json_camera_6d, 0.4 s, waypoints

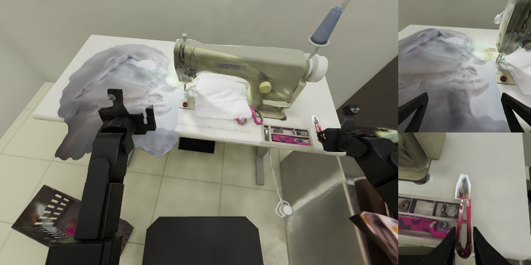R 424 9 603, -1 -19 98, 100 2 2, 22. L -197 -75 547, 3 -62 79, 100 1 -2, 99. Base. Camera 580, 0 -50 -87
{"right": {"position": [0.424, 0.009, 0.603], "rotation": [0.020, -0.981, -0.190, 1.000, 0.017, 0.015], "gripper": 0.022}, "left": {"position": [-0.197, -0.075, 0.547], "rotation": [-0.003, -0.786, -0.618, 1.000, 0.014, -0.022], "gripper": 0.099}, "base": [0.000, 0.000, 0.000]}

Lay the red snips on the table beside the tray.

{"right": {"position": [0.473, 0.009, 0.625], "rotation": [0.030, -0.980, -0.195, 1.000, 0.031, -0.004], "gripper": 0.017}, "left": {"position": [-0.197, -0.075, 0.547], "rotation": [-0.002, -0.787, -0.617, 1.000, 0.014, -0.022], "gripper": 0.099}, "base": [0.000, 0.000, 0.000]}
